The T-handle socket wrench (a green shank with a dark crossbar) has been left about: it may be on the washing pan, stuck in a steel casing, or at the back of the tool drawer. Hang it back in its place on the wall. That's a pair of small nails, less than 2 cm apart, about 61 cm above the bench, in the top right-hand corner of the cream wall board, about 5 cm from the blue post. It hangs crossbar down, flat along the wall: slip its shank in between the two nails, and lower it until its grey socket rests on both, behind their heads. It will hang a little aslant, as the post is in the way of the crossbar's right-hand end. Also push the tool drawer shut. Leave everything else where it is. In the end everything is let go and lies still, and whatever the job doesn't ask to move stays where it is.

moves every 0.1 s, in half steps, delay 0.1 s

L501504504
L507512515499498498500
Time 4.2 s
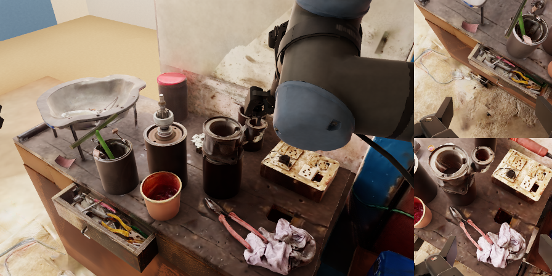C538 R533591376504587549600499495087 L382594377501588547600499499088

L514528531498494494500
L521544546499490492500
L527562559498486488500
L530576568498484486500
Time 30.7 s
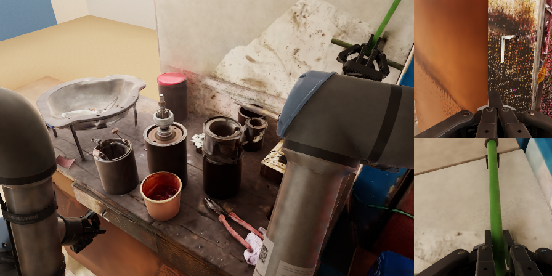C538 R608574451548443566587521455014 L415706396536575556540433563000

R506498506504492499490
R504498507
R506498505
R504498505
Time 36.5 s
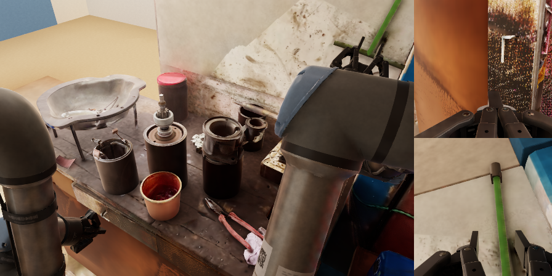C538 R601572440546442567588521458042 L415706396536575556540433563000

R489484485
R488478483
R493488490
R497496499
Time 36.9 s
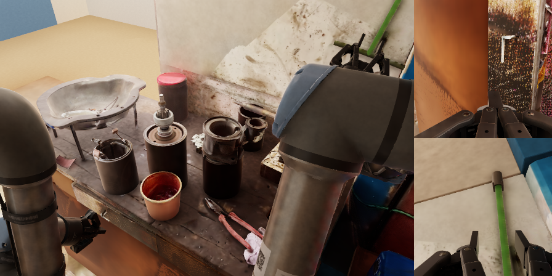C538 R599569437546441567588521458042 L415706396536575556540433563000

R501504502
hold
R501504502
hold
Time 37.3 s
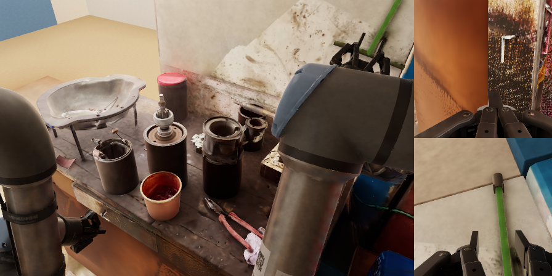C538 R599569437546441567588521458042 L415706396536575556540433563000

hold
hold
hold
hold
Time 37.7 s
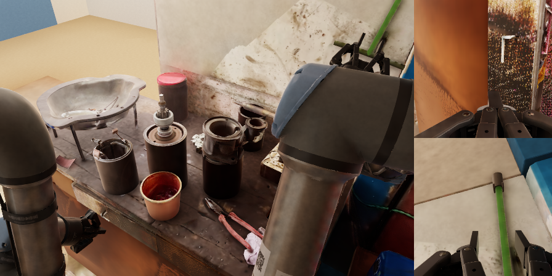C538 R599569437546442567588521458042 L415706396536575556540433563000

hold
hold
hold
hold
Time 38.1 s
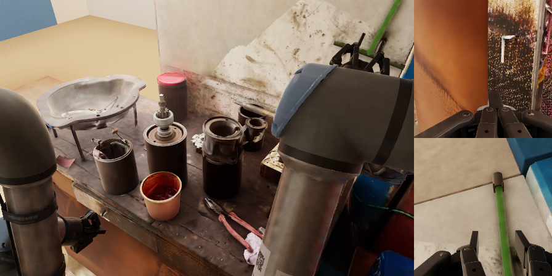C538 R599569437546442567588521458042 L415706396536575556540433563000

done
